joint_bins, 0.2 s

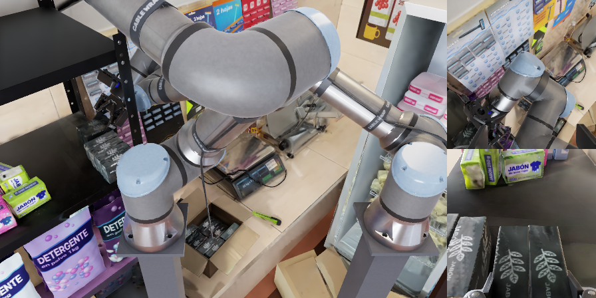R joints -27 -156 -47 -46 137 -63, 365 528 718, -53 55 -64, 72 69 0, 70. L joints -44 -54 -111 -85 70 41, 379 368 1082, 48 -1 -88, 1 -100 2, 87. Camera -580 132 1423, 76 0 -64, -1 -100 0

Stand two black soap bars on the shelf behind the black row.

128 127 128 129 129 129 88 128 128 128 128 128 128 254
